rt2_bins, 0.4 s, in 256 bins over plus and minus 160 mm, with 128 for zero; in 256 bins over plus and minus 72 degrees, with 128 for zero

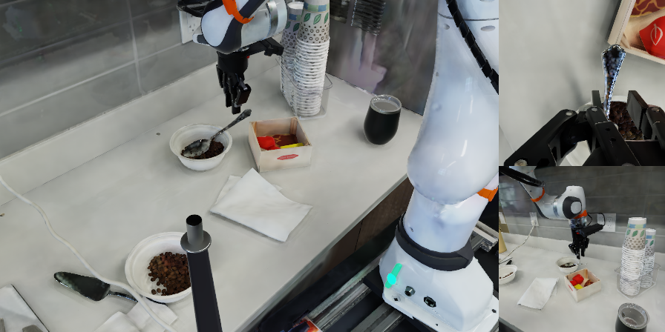R 562 10 123, 3 -1 -100, -98 20 -3, 28. Camera -197 602 745, 58 -50 -65, -64 -77 2

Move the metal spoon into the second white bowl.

0 127 127 105 127 131 128 169
